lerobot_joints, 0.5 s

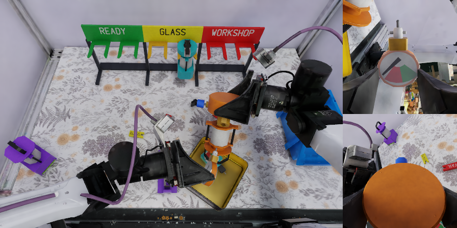R joints 3 79 52 8 -70 19, 306 -120 258, 25 96 -11, 77 -27 -58, 87. L joints -58 76 31 39 21 -71, 140 -71 216, 22 -97 -9, -28 -15 95, 56. Camera 14 7 708, 50 0 -87, 1 -100 1
{"right_j1.pos": 3.3, "right_j2.pos": 78.6, "right_j3.pos": 52.1, "right_j4.pos": 8.0, "right_j5.pos": -70.1, "right_j6.pos": 18.7, "right_grip.pos": 88, "left_j1.pos": -57.6, "left_j2.pos": 76.4, "left_j3.pos": 31.4, "left_j4.pos": 39.0, "left_j5.pos": 20.7, "left_j6.pos": -70.5, "left_grip.pos": 56}

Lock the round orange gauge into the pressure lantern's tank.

{"right_j1.pos": 3.3, "right_j2.pos": 78.7, "right_j3.pos": 52.3, "right_j4.pos": 8.4, "right_j5.pos": -70.1, "right_j6.pos": 19.0, "right_grip.pos": 47, "left_j1.pos": -56.6, "left_j2.pos": 88.3, "left_j3.pos": 30.6, "left_j4.pos": 65.4, "left_j5.pos": 18.5, "left_j6.pos": -85.5, "left_grip.pos": 15}
